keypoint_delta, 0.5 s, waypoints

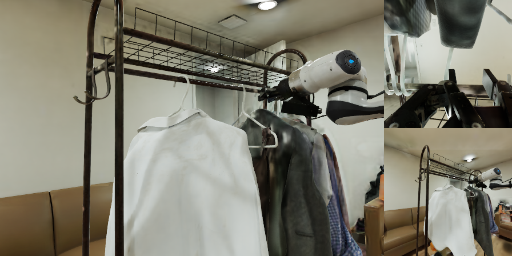R 283 -140 959, -37 13 92, -93 -9 -36, 40. Camera 803, 0 -4 100, 100 2 0

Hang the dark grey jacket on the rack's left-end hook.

R502508566490506497500498499
